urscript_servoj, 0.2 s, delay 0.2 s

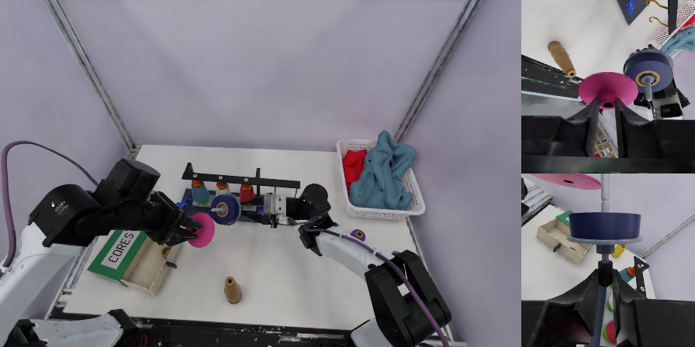R joints 29 91 49 54 -67 -22, 284 18 261, -10 99 8, 83 4 55, 17. L joints -35 70 93 -79 5 -89, 193 108 318, 41 -39 -83, 66 -50 56, 21. Camera -73 -54 849, 63 3 -77, 5 -100 0
servoj([0.4990, 1.5891, 0.8598, 0.9402, -1.1666, -0.3883]) # right
rq_move(207) # right
servoj([-0.6165, 1.2260, 1.6292, -1.3748, 0.0804, -1.5457]) # left
rq_move(197) # left

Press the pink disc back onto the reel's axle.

rq_move(255) # right
servoj([-0.6643, 1.2754, 1.8093, -1.3799, 0.0332, -1.6725]) # left
rq_move(255) # left
